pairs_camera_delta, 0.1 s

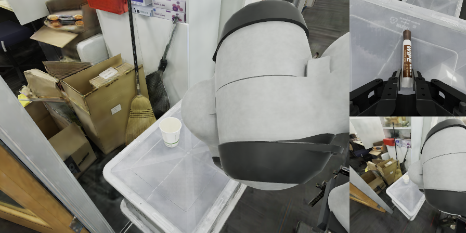R 172 94 894, 20 19 96, 96 15 -23, 17. Camera 727, -5 -71 -70

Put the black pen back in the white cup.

position x=-1 y=-6 z=-6 rotation rx=-0.4 ry=+0.0 rz=+0.0 grip=-17
